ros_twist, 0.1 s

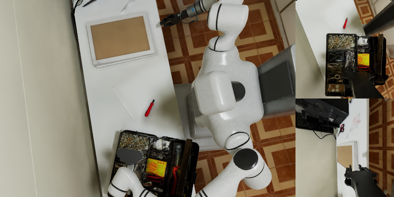R 125 -454 90, 85 8 -53, -52 -5 -85, 36. L 332 260 174, -13 5 -99, -95 27 14, 13. Camera 277 112 1301, -2 -15 -99, -99 12 0

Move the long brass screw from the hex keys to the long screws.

right_twist: {linear: {x: 0.000, y: 0.000, z: 0.000}, angular: {x: 0.00, y: 0.00, z: 0.00}}
right_gripper: {position: 0.037}
left_twist: {linear: {x: -0.002, y: -0.001, z: -0.027}, angular: {x: 0.00, y: 0.00, z: 0.00}}
left_gripper: {position: 0.011}
